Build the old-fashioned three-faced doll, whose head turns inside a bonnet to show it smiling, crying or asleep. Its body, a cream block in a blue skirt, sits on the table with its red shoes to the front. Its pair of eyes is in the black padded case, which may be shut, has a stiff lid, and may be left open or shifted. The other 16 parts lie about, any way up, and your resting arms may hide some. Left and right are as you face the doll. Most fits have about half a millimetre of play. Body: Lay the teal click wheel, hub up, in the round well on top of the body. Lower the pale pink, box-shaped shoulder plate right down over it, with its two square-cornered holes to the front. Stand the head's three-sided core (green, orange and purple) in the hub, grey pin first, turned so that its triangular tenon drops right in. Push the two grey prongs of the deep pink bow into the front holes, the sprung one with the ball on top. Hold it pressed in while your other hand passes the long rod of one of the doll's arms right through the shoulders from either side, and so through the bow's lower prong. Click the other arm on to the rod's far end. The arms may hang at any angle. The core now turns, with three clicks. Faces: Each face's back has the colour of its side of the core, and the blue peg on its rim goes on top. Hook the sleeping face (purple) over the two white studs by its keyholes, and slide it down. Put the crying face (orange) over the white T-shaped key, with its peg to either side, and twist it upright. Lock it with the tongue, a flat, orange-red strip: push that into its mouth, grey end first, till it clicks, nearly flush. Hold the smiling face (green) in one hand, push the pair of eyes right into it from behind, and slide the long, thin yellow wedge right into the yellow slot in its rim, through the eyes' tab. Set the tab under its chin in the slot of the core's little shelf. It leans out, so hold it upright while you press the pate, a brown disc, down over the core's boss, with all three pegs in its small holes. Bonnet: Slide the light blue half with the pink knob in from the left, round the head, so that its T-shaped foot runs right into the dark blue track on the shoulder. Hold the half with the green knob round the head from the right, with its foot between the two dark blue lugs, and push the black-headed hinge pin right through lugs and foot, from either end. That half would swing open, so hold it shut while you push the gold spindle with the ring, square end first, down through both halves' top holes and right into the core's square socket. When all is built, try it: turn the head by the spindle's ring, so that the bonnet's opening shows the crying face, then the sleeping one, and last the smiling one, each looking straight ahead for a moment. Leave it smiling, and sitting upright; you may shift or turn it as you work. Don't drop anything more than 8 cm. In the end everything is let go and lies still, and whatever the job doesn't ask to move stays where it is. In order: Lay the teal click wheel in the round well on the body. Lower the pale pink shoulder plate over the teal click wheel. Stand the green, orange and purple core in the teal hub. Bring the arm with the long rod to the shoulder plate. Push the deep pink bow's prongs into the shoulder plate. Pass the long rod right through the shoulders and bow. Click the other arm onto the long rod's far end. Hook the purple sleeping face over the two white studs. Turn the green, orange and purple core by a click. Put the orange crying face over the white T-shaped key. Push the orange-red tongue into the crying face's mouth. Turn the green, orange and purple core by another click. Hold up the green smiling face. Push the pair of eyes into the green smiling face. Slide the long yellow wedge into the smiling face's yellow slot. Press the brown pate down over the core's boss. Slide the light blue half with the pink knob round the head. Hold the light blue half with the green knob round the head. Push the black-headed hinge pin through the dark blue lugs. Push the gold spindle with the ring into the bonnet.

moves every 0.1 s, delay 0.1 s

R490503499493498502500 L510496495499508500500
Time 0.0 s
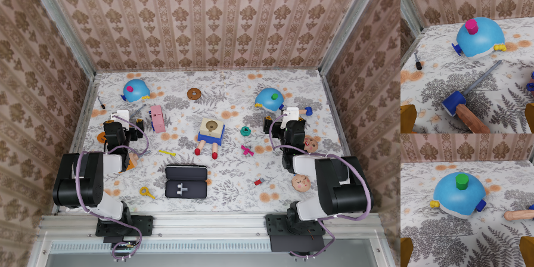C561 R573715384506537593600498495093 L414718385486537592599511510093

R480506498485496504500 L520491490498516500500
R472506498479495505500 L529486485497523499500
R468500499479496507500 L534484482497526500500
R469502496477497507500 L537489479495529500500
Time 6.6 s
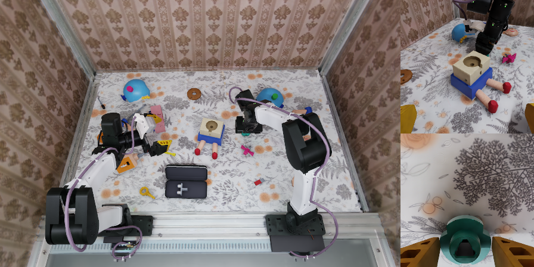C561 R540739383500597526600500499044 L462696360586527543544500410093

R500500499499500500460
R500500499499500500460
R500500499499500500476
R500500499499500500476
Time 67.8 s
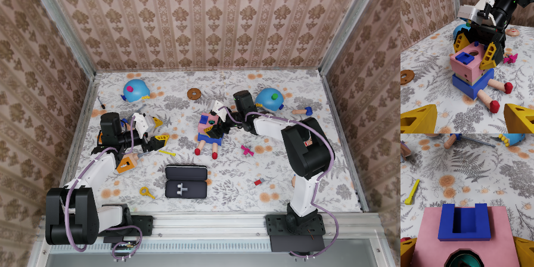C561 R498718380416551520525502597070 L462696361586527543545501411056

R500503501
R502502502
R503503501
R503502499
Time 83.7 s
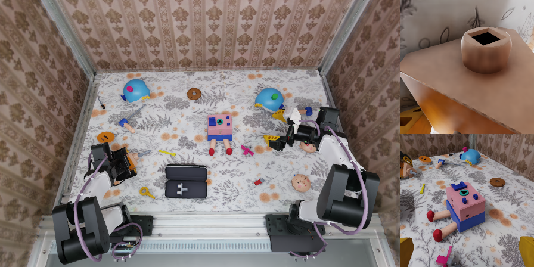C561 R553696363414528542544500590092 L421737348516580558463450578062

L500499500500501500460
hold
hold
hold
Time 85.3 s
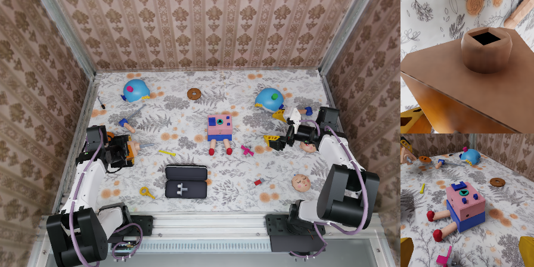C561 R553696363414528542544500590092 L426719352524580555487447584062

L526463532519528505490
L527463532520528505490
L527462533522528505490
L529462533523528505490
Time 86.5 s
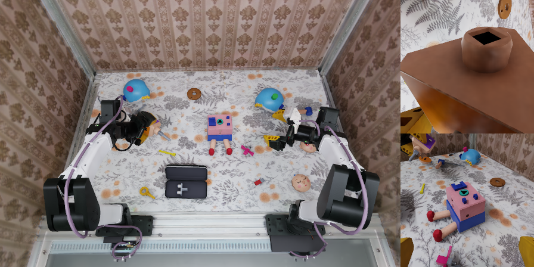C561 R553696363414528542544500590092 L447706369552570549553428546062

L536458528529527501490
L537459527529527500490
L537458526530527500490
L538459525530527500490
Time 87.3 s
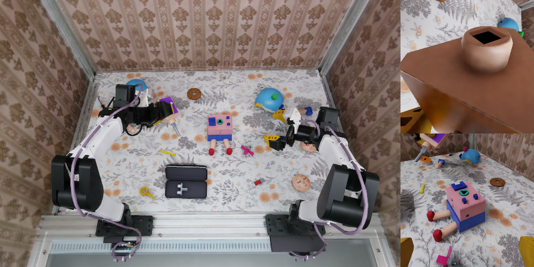C561 R553696363414528542544500590092 L464698378569560541568427493062

L541459519531526497490
L541460517532526496490
L541461515532526496490
L541462513532526495490
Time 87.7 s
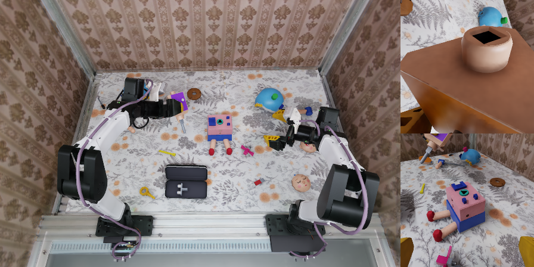C561 R553696363414528542544500590092 L473695381576555535565432466062

L541462512532525495490
L541462510532525494490
L541462509532525493490
L541463507532525492490
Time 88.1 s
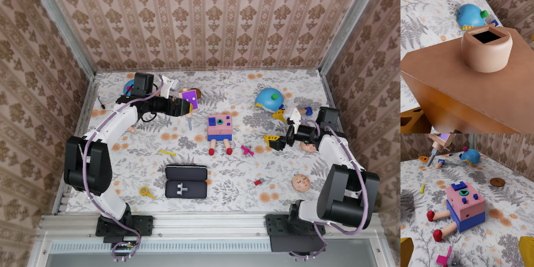C561 R553696363414528542544500590092 L483692383582550527555442440062

L541464506532525492490
L542465504532525491490
L542465503532525491490
L541466501532524490490
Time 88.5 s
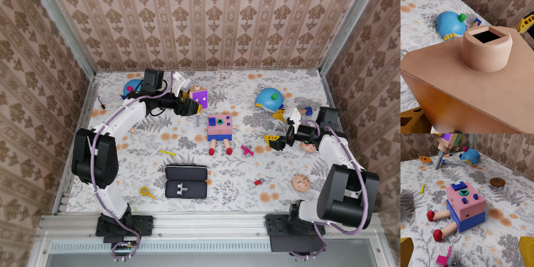C561 R553696363414528542544500590092 L493690384588544519540455420062

L540466499532524490490
L530469499525518490490
L529469499524517490490
L527470499523516489490
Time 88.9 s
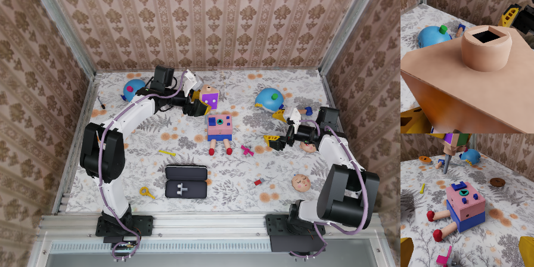C561 R553696363414528542544500590092 L501688384591540511524470407062

L528471499523517489490
L523472498519514490490
L521473498517512490490
L519473498516511490490
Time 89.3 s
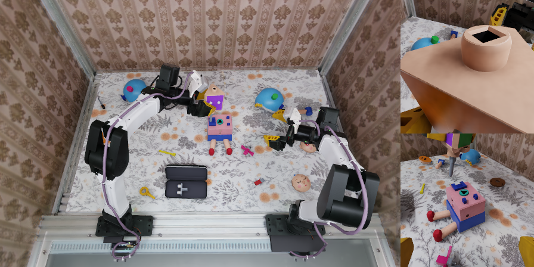C561 R553696363414528542544500590092 L506688384593536506513481403062

L520473498516511490490
L521474498516512490490
L520474498516511490490
L520474497516511490490
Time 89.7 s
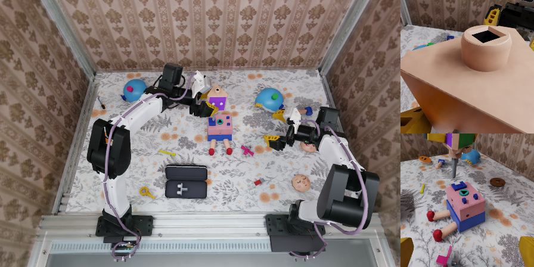C561 R553696363414528542544500590092 L509687383594534503507487401062

L517474497514510491490
L514474499512508491490
L511475499510507492490
L510477499509506492490
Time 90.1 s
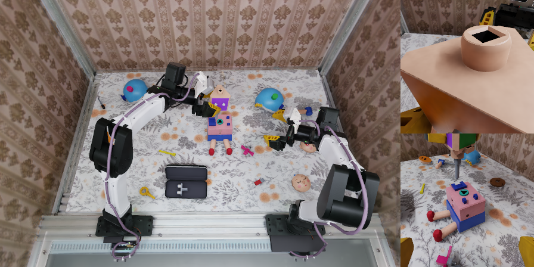C561 R553696363414528542544500590092 L511686383594533500503493400062

L510477499508506492490
L509477499508506492490
L508480499507505493490
L506485499505503495490
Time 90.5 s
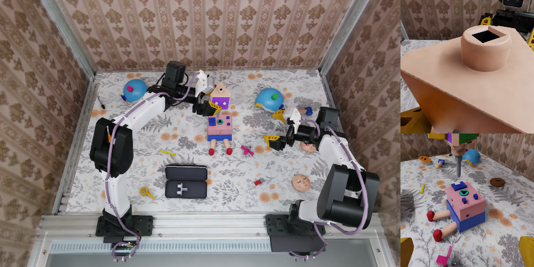C561 R553696363414528542544500590092 L513683383595530499500497400062

L504492500503502497490
L501497501
hold
L499502501
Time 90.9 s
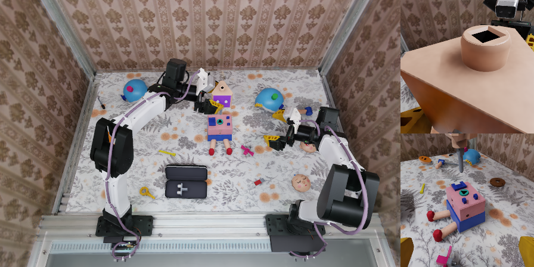C561 R553696363414528542544500590092 L514680382597526497496501400062

L499502501
L499502501
L499503501
L499502501
L499502501
L499502501
L499502501
L499502501
L500511503499497501490
L500518504499496501490
L500519504499496501490
L500524503498496501490
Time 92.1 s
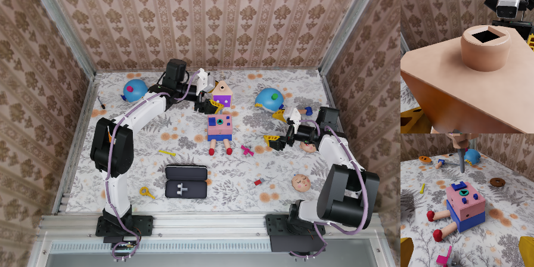C561 R553696363414528542544500590092 L514681383597525498497502400062

L500523503499496501490
L500523503499496501490
L500519503499497501490
L500517502
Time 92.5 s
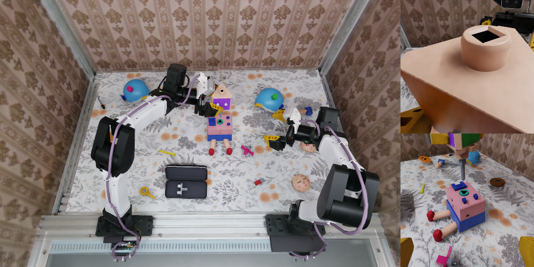C561 R553696363414528542544500590092 L514686383597526499499501400062

L500516501
L500517500
L500519500
L500519500
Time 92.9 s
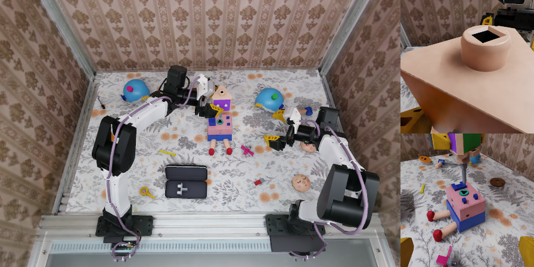C561 R553696363414528542544500590092 L514688384597525500499501400062

L499516500
L499513499
L499510499
L499510499
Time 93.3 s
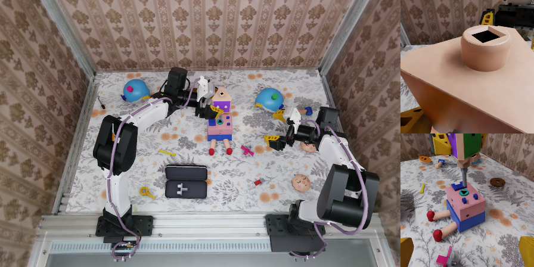C561 R553696363414528542544500590092 L514690384597525500499501400062

L499509499
L499510499
L500508499
L500504500
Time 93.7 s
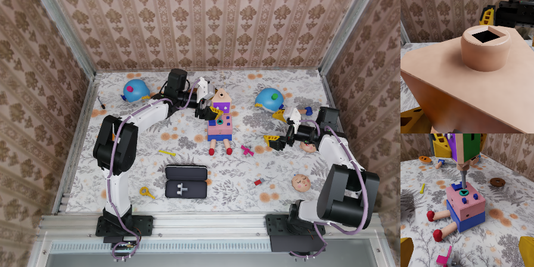C561 R553696363414528542544500590092 L514692384597526500500500400062

hold
hold
hold
hold
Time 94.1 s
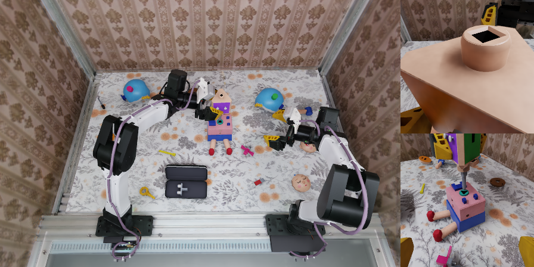C561 R553696363414528542544500590092 L514692384596526501501500400062

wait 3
L500501499
L501503499
L501503499
hold
hold
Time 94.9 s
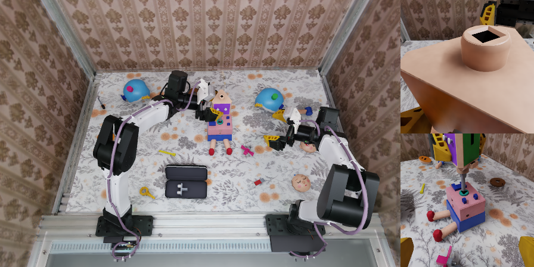C561 R553696363414528542544500590092 L514693383596526501501500400062

hold
hold
L500502500
L500504501
L500505500
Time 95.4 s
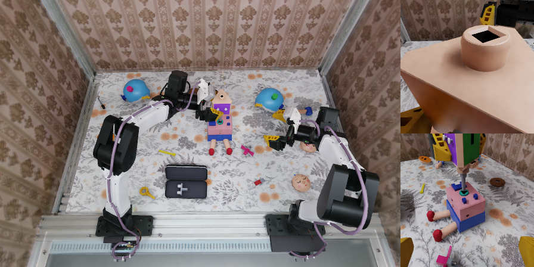C561 R553696363414528542544500590092 L514693383596526501501500400062

L500505501
L498504502
L497502504500499500490
L499501502
